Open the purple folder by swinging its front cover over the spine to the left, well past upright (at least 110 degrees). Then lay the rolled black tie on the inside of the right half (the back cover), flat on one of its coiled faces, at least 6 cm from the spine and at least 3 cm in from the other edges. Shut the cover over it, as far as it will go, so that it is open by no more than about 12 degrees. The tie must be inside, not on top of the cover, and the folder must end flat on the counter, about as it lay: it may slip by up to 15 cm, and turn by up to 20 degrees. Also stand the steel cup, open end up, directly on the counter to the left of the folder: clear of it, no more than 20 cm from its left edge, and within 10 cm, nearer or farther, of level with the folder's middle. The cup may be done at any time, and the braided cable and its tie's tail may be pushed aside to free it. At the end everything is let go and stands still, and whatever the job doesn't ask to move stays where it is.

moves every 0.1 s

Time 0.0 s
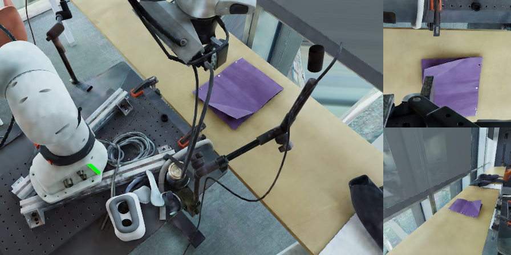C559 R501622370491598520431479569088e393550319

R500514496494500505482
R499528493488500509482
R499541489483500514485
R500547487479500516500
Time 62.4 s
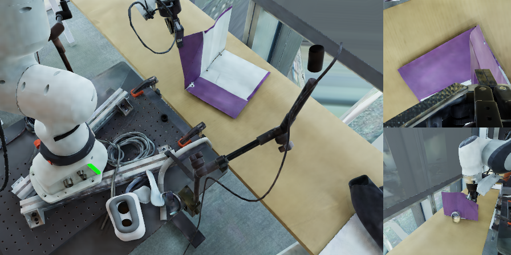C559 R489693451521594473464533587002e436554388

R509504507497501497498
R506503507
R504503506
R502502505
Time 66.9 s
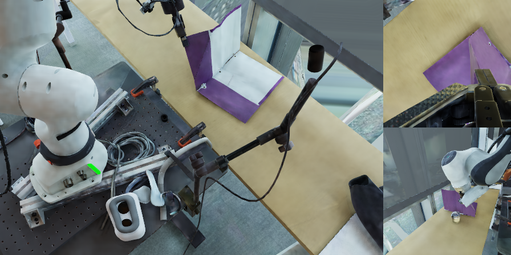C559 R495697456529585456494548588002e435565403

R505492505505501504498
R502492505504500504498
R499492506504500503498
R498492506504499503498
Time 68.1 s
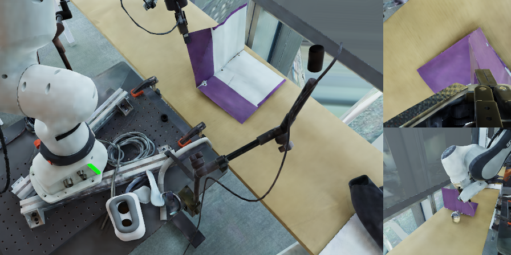C559 R496694458526587459493544590002e437563401

R499502498
hold
hold
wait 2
R497503504497500498498
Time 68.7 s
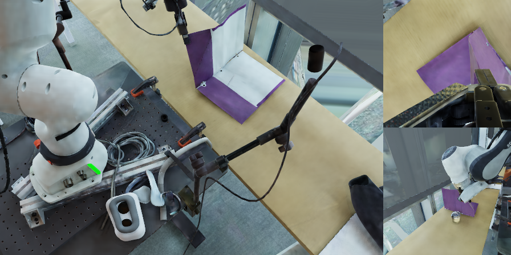C559 R496695458526587459493544590002e437563401

R494506507495500496498
R494506507495500496498
R494507508493501494498
R496507509491501492498
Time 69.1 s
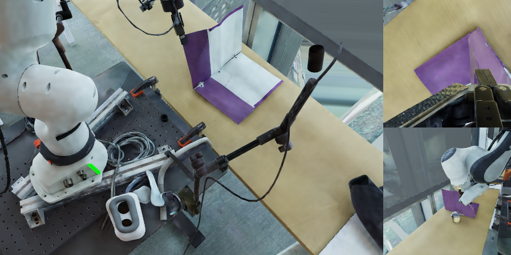C559 R493696459527587458493545589002e436564402

R498507510491501492498
R501505509492500492498
R503505508492500492498
R504505508492500492498
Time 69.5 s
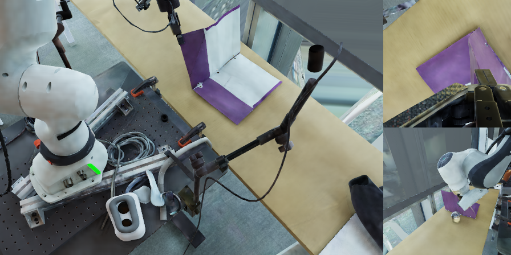C559 R490698460529584455494549587002e434567405

R503506508492501492498
R502507508492501492498
R503506507493500492498
R505505505494500493498
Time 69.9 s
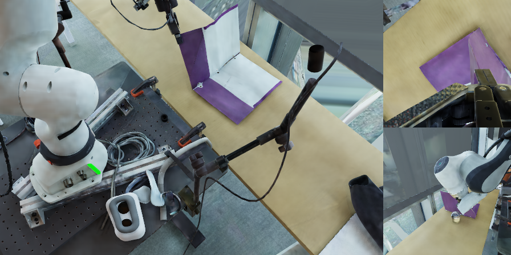C559 R489699462532581451497552585002e433570408

R506504504495500494498
R508503503496500495498
R508502502496500495498
R508502502496500495498
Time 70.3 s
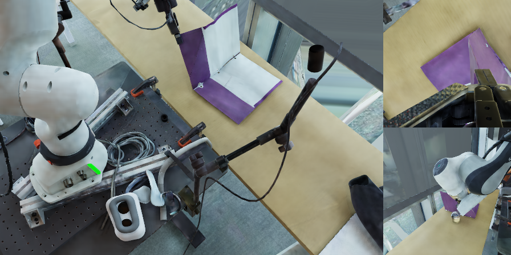C559 R489699462532581450497553585002e433570409

R507502502496500496498
R505501503498500497498
R502500502
hold
